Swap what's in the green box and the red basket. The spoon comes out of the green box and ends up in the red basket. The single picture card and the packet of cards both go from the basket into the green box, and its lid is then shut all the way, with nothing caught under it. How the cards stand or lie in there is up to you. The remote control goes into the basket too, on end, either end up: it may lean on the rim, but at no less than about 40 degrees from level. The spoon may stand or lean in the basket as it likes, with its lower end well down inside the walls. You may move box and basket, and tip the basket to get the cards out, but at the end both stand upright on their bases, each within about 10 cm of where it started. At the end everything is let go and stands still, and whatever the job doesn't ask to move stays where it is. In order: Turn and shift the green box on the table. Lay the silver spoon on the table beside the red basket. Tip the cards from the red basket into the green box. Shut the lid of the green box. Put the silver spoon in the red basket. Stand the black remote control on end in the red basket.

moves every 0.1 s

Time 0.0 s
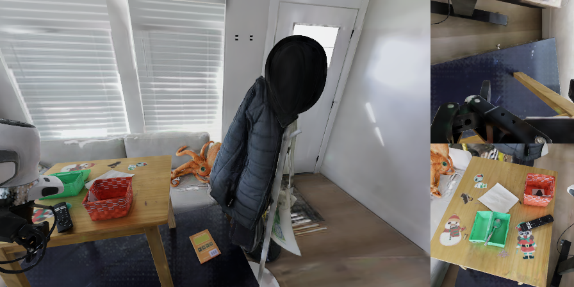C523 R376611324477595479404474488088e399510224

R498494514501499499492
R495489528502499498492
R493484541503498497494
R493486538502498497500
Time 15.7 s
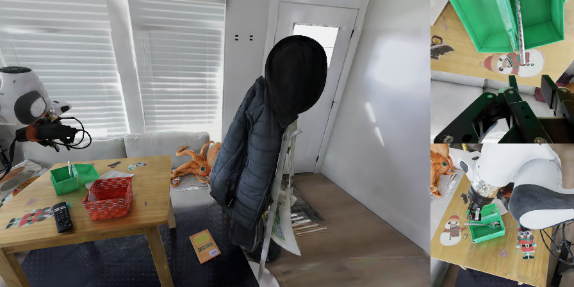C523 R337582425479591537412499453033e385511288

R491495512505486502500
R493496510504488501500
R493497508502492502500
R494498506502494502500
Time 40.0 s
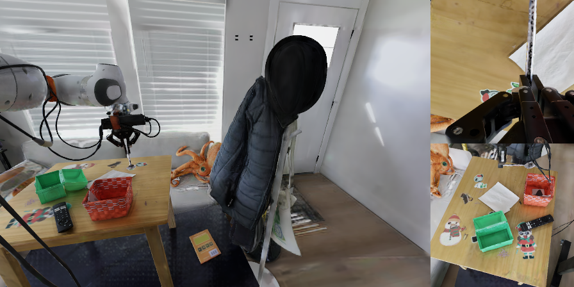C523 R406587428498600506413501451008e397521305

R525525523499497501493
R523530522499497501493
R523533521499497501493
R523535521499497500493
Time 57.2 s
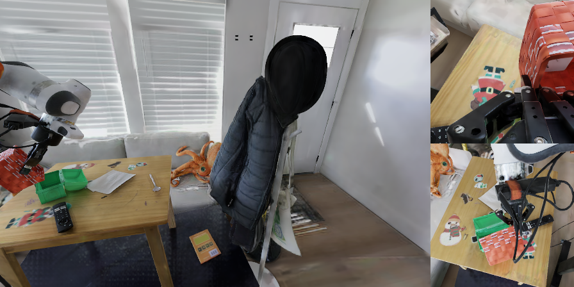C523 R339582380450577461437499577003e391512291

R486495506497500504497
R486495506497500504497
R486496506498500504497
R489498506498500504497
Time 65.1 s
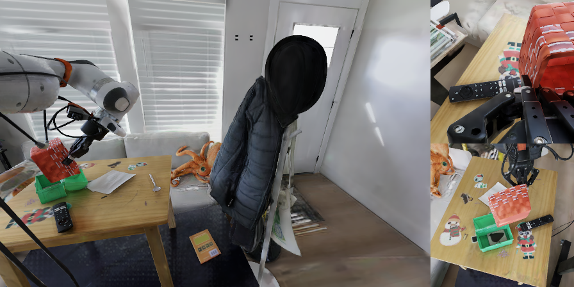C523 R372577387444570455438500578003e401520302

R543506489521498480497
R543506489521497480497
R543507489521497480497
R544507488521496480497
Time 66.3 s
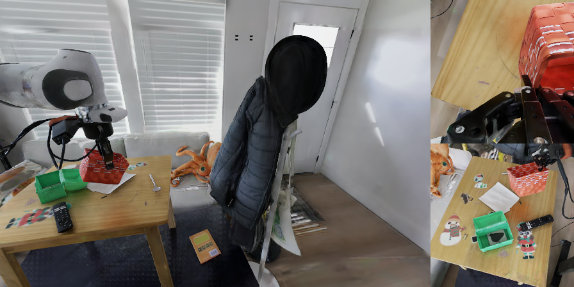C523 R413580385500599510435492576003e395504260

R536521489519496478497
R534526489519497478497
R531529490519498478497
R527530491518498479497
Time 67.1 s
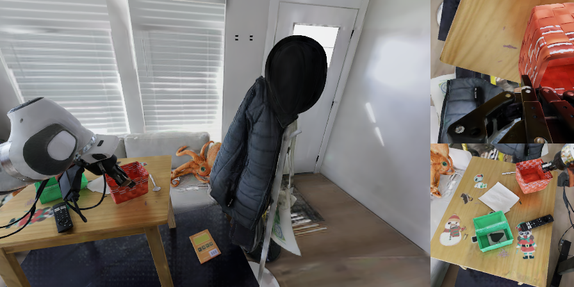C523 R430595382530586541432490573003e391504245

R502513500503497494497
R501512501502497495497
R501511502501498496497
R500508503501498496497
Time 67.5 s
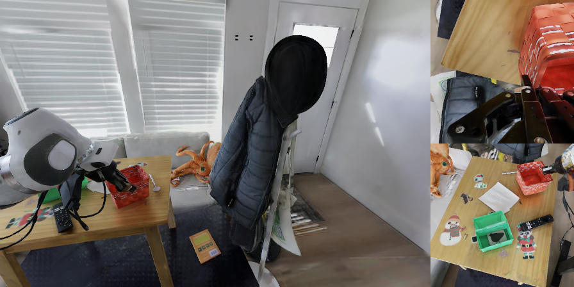C523 R430598380532585542432490572003e390504246

R500508504500497497497
R500509505500497497497
R500511506500497497497
R500511506500497497497
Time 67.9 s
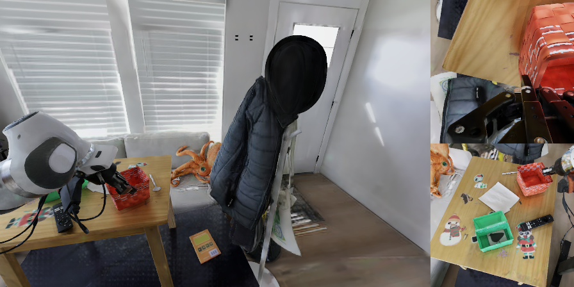C523 R430600380533584543432490572003e389504246

R499509506500497497497
R499506507500497498497
R500504507500497498497
R500503507500497498497
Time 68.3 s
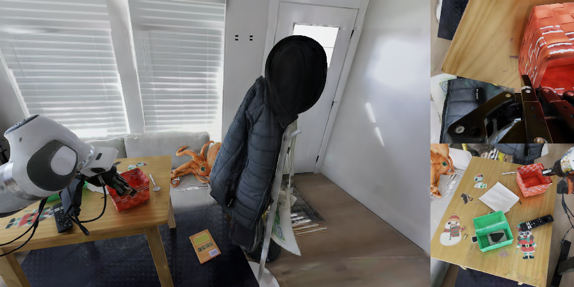C523 R430601380533584543432490572003e389504247

R500502506500497498497
R500502506500498498497
R500501504
R500500503
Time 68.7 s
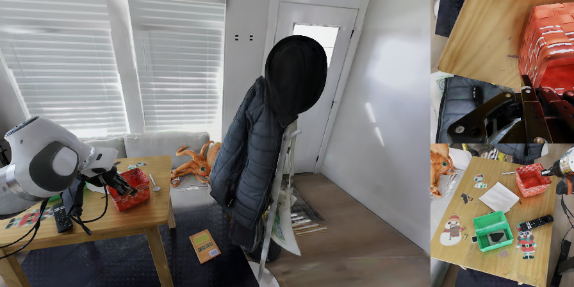C523 R430602381533583544430491571003e389504248

R501501502
hold
hold
hold
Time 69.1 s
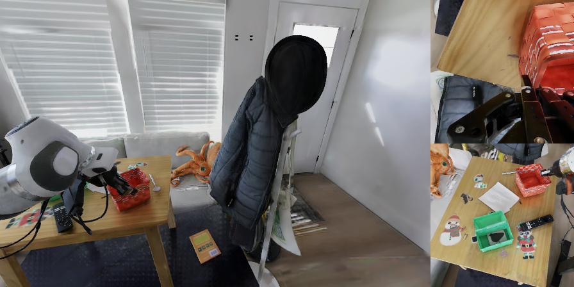C523 R430602382533583544430491571003e389504248

hold
hold
hold
hold
hold
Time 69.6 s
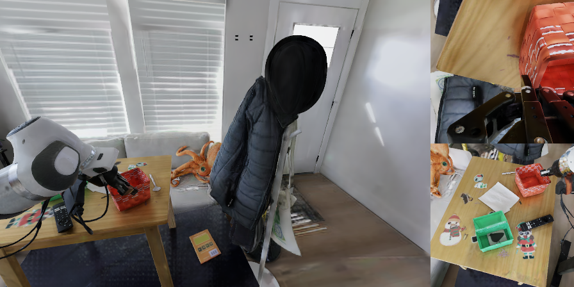C523 R430602382533583544430491571003e389504249

R500499499499500500529
R500499499499500500529
R500499499499500500527
R500499499500500500517
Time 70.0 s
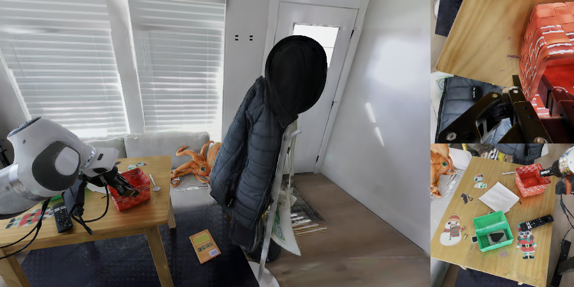C523 R430602382533584544430491571029e389504249

R500498499500500500507
hold
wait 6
R497488496
R495476493
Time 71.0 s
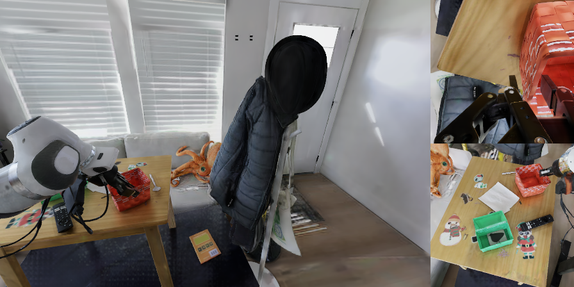C523 R430601382534584543430491571032e389504248

R491465491499499501500
R487458489498499502500
R478466495493498508500
R470478502489498513500
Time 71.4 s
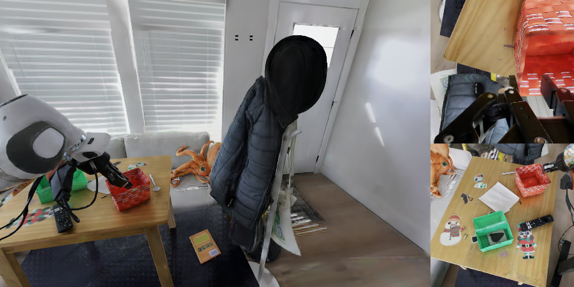C523 R426591379531586540431492572032e389505242

R463490510486497517500
R460498518484497519500
R460504523482497520500
R461506527481497520500
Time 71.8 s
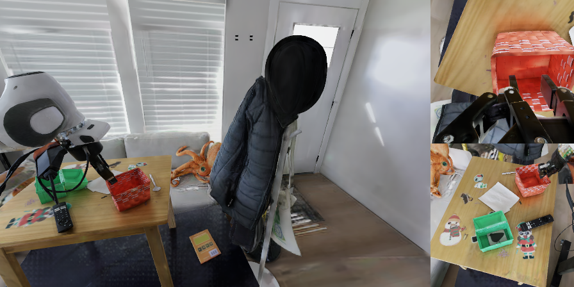C523 R413588380514596525431491572032e392504246

R462507530481497521500
R462507531481497521500
R462506532481497521500
R462505532481497521500
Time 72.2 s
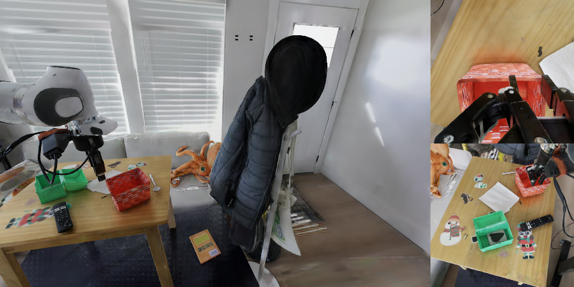C523 R400588384493600506431491572032e395504262

R462504532481497521500
R463504532481498520500
R464507532481498520500
R464510532481498520500
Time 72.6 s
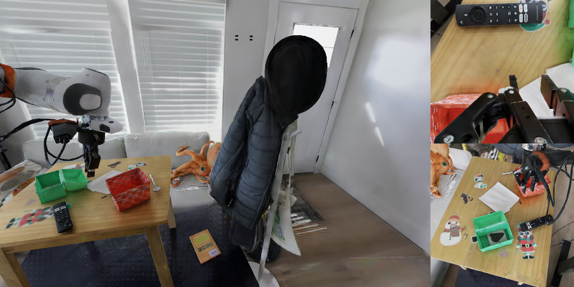C523 R386588389473595486431491572032e396508280

R464513533481498520500
R465515533482499520500
R468515532483499519500
R473515530485499517500
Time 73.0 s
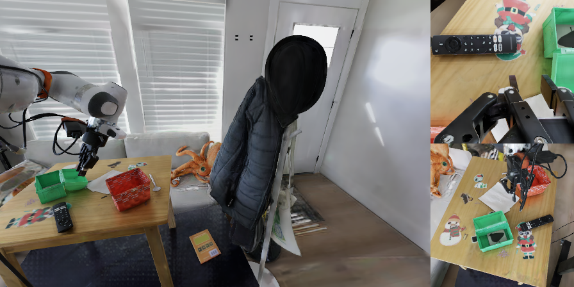C523 R374591394456584468431492572032e397517298

R479513527487500514500
R488509523491501509500
R490507520492502507500
R491504518493503506500
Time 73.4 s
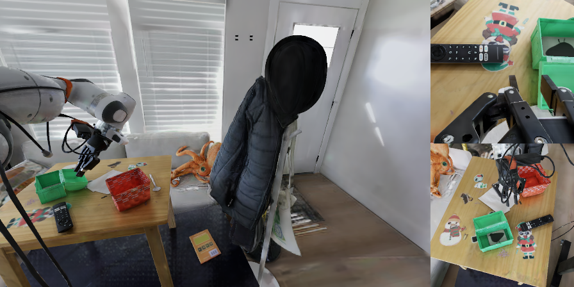C523 R369594397449575458430491571032e398525309

R491504516493503506500
R492505515493503506500
R493506515494503505500
R494507515494504505500
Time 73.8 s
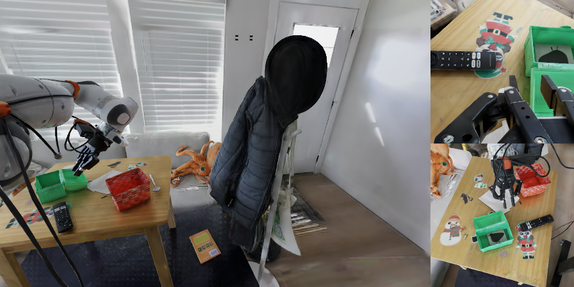C523 R365594399445570454430491570032e399530314

R494507515494504504500
R494506514494504504500
R497505512496504502500
R499505511497504501500
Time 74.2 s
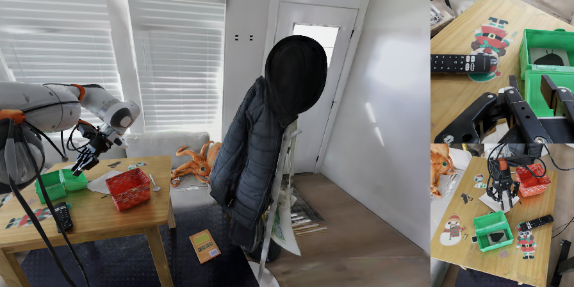C523 R363595400443566452430491571032e400534317

R501504510497504500500
R502503509498504500500
R502503509498504500500
R502503508498504500500
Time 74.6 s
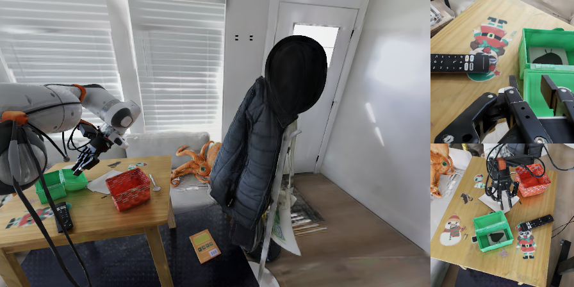C523 R363595401442566452430491571032e400535318

R501504507498504500500
R501503505498503500500
R500502503
hold
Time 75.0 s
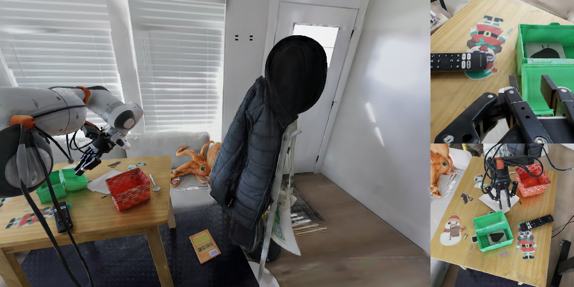C523 R364596402441565452433493574032e401536319

hold
R499498499
hold
hold
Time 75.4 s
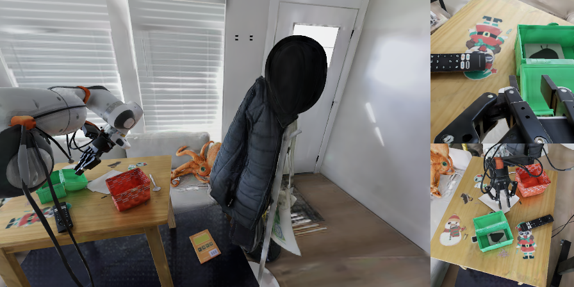C523 R363596402441565452433493574032e401537320

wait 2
R498512498498499503500
R496522497496499506500
R496526498495499507500
R496529498495499507500
R497525498496499507500
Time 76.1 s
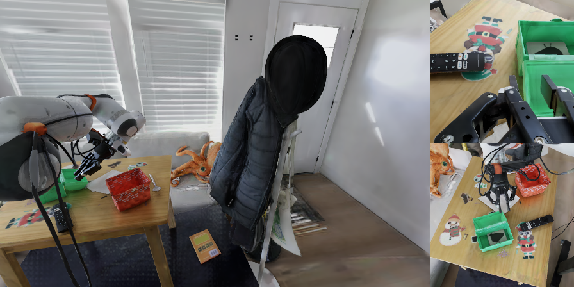C523 R362603402438559449433494574032e401540322

R498520499498499506500
R499515499499499505500
R499511500500499505500
R499507500500499504500
